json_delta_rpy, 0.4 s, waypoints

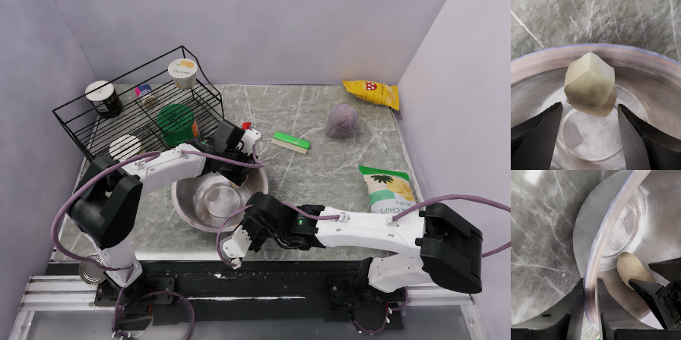R 168 12 101, 24 61 -76, 59 53 61, 15. L 331 43 79, 42 -36 -83, -64 -77 1, 61. Camera -123 8 861, 51 -2 -86, -1 -100 2

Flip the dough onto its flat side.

{"right": {"position": {"x": -0.1, "y": 0.1, "z": 0.0}, "grip": 0.08}, "left": {"position": {"x": -6.0, "y": 1.8, "z": -12.0}, "rotation": {"roll": 12.2, "pitch": 14.4, "yaw": 0.5}}}
